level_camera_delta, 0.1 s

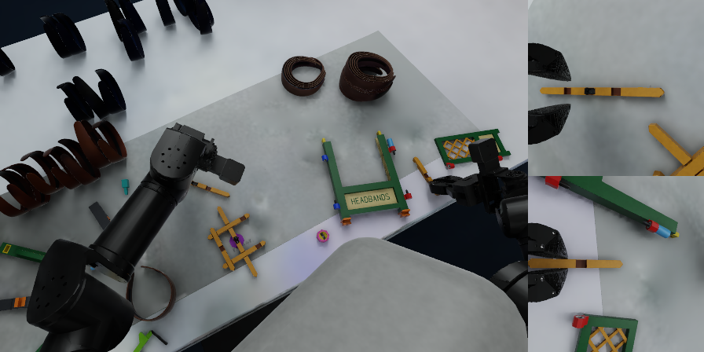R 490 857 329, -20 87 46, 92 0 39, 11. L -215 818 331, -24 97 8, -33 0 -94, 30. Camera 872, 0 93 38, 100 0 0

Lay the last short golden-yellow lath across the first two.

R502496498500500500489 L500500500500500500501
